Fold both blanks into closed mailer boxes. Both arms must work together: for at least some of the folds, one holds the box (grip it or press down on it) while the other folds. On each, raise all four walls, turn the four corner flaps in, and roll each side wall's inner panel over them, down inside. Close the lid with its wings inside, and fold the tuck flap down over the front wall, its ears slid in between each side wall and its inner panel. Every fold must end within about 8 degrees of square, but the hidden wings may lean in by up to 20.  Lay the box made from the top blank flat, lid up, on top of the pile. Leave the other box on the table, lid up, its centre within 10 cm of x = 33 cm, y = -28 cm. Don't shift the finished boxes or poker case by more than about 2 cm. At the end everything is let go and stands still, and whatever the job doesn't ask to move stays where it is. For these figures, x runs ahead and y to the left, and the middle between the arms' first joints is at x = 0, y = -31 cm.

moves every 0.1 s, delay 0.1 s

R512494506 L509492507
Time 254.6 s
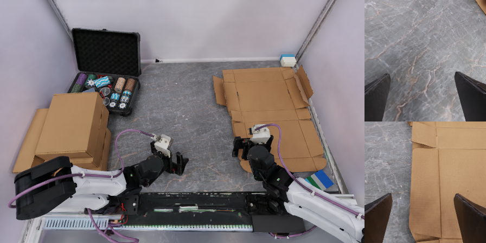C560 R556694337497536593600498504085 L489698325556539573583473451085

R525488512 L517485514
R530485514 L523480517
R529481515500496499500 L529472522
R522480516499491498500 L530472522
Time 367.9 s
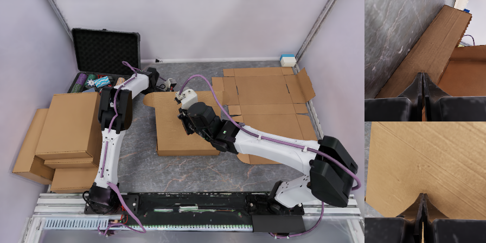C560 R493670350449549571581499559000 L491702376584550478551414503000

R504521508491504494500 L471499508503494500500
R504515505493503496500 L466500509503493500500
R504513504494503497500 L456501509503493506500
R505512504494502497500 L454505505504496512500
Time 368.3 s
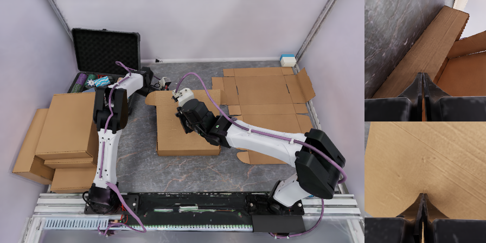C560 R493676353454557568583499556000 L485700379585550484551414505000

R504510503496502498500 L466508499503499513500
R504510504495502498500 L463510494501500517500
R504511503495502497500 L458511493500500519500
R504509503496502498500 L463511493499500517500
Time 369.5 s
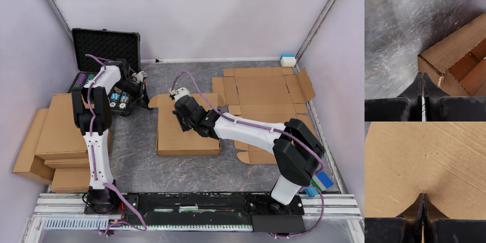C560 R492687357464569563586499550000 L457698381563578497578437501000

R507528500487506494500 L463511495503496524500
R508521498490505495500 L467506496502496524500
R507515498492504496500 L471501497502496523500
R507511497494503497500 L476496499502496521500
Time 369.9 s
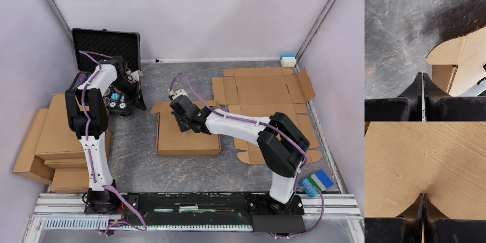C560 R492694358470576558589499546000 L450696380548588502588452500000

R507509497495503497500 L482499497500497516500
R507509497495502497500 L485499497500497514500
R507509497496502497500 L488500496499498513500
R507509497496501498500 L490499496499498513500
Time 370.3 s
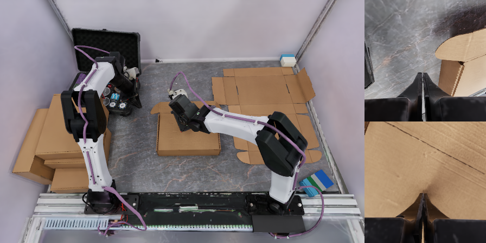C560 R492694358472577557589500545000 L446694381538592507593462500000

R507509497496501498500 L491497496499498512500
R507509497497501498500 L491496496499499512500
R507509497497501497500 L491495497500499512500
R507509497497501497500 L491496498500499511500
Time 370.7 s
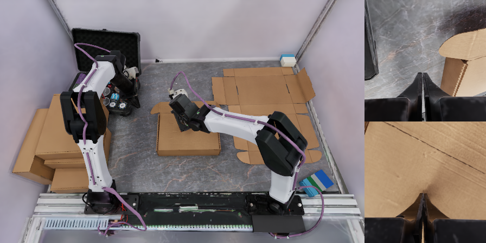C560 R492694358471578556590501544000 L444692381531595508595468501000

R507508497497500497500 L493498499500499509500
R507509497498500497500 L494499499499499507500
R507508497498500497500 L495501499499499506500
R506508497498500497500 L495502499499499506500
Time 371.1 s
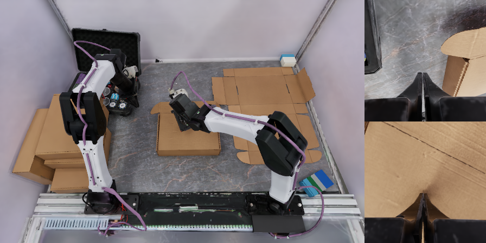C560 R492694358471578556590501544000 L444691381528596509596472501000

R506508497498500496500 L495503499499499506500
R506508497498500496500 L495503499499499506500
R506508497498500497500 L496503499499499505500
R506508497499500497500 L498502500499500503500
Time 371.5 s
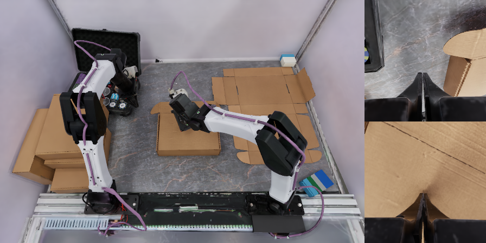C560 R492694358471578556590501544000 L443691380525596509597475502000

R506508497499500497500
R507508497498500497500
R506508497498500497500 L500503500
R506508497498500497500 L500504499
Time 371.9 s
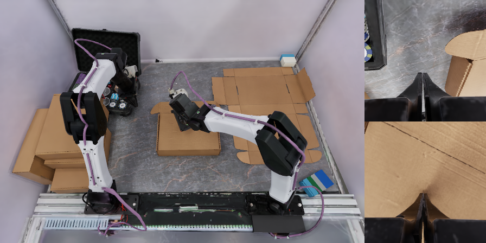C560 R492694358471578556590501544000 L442690381523597509597477502000

R506508497498500497500 L500504499
R506508497499500497500 L500504499
R506508497499500497500 L500504499
R506508497498500497500 L500504499
R507508497498500497500 L500504499
R507508497498500497500 L501504499
R506508497499500497500 L500503499
R506508497499500497500 L500503498
R507508497499500497500 L500503499
R507508497499500497500 L500503499
R507508497499500497500 L501503499
R507508497499500497500 L501503499
R506508497499500497500 L500503499
R507508497499500497500 L501502499
R507508497498500497500
R507508497498500497500
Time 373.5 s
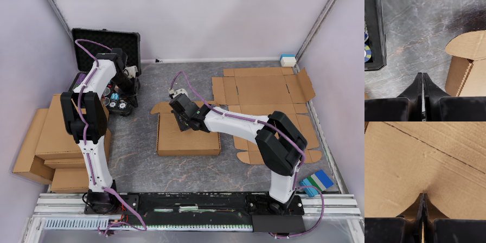C560 R492694358471578556590502544000 L442691380523597508597477502000

R507508497499500497500
R506494497499500497500
R506481497499500497500
R506467497499500497500
R503454499
R512458508497502503500
R524468514494505507500
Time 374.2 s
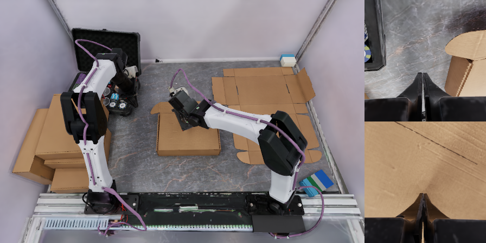C560 R495691357476582552590499544000 L442691380523597508597477502000

R529479514492506508500
R533481514491506510500 L510499497500500496500
R528479511491505512500 L519497494500500492500
R520478508493503512500 L522496494501500491500
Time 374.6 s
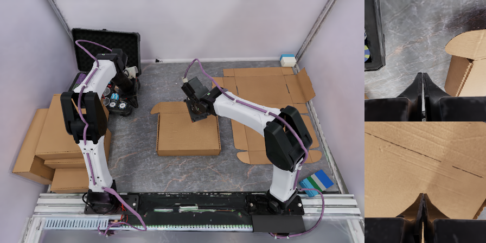C560 R508691363479589541594507533000 L443692379525597505597475502000

R522478510492503512500 L529491496503499488500
R525478513492504513500 L533485500505499486500
R519477512494503512500 L530481502507498487500
R522479515493503512500 L522477505508499490500
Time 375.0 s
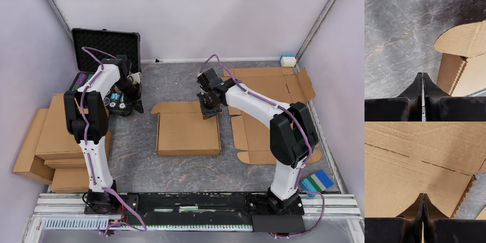C560 R519691366476592531596517522000 L450695375534594500594466504000

R523483515492502511500 L514476508509499494500
R518486513492500510500 L508476510509499496500
R522492513491501509500 L506479509508499497500
R522494511491501509500 L505479508508499498500
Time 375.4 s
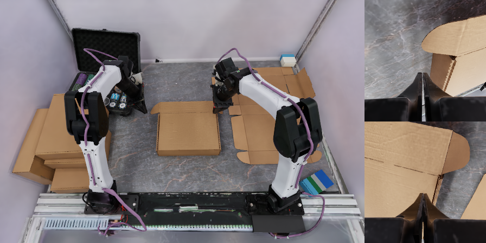C560 R528690370472593524596526513000 L453695374538593501593462504000

R521492510492500509500 L505479508508499498500
R512490508496498507500 L504481508508499498500
R509488507497498507500 L504486506506499499500
R505488506498497506500 L502495504
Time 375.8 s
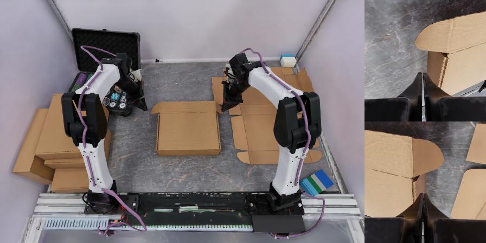C560 R537692373468594515595532503000 L454690376539592507592461503000

R504488507498497506500 L501502501
R506490507499498505500 L499505500
R506490506500498505500 L499505499
R504490505500498505500 L499505499
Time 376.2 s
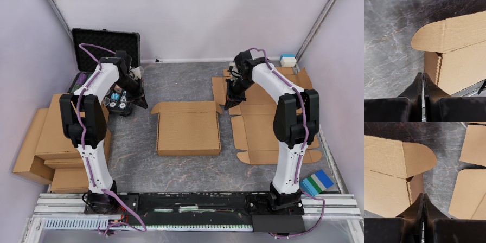C560 R540692375465593510594535500000 L454688377540591510592460502000

R502489506501497505500 L499505499
R502489507502497505500 L499505499
R502489506502497504500 L499505499
R499489505503497504500 L499505499
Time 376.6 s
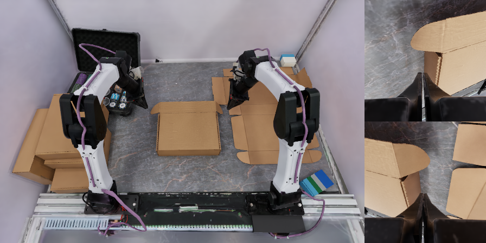C560 R543692375464593507593537497000 L454688377540591510592460502000

R496488505504497503500 L499505499
R494489504504496503500 L499504499
R494489505504496503500 L499504499
R494489505505496503500 L499504500
